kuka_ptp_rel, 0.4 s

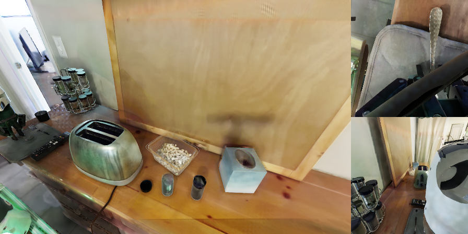R joints 16 -7 40 -153 12 145 118, 234 336 24, -2 -1 -100, 95 32 -2, 27. Camera 86 -565 546, 75 34 -57, 45 -89 5

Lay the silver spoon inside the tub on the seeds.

PTP_REL {A1 -0.43, A2 -0.14, A3 0.51, A4 -0.13, A5 0.41, A6 0.22, A7 -0.07}
GRIP(26.4)
